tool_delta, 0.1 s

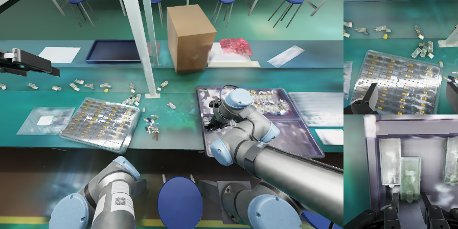R 232 623 220, 0 100 0, 100 0 3, 30. L -372 232 251, -2 88 48, 100 2 1, 88. Camera 640, 0 89 45, 100 0 0

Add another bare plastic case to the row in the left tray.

R490501501500500500508 L500500500500500500501
